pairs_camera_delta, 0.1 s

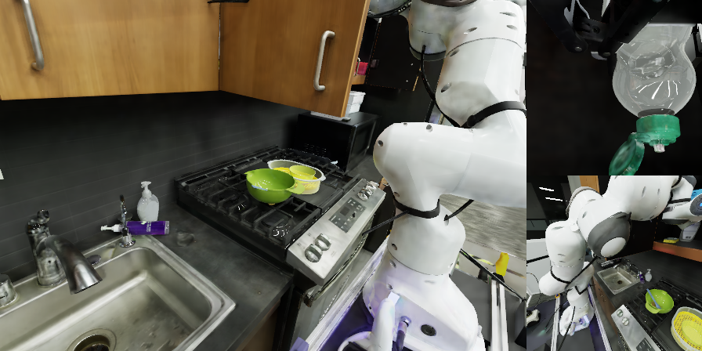R -177 -540 865, -96 -9 27, -29 34 -89, 61. Camera 727, 9 -91 -41

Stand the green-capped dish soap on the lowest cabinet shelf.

position x=-2 y=-5 z=+11 rotation rx=+1.9 ry=+1.4 rz=+0.9 grip=-39
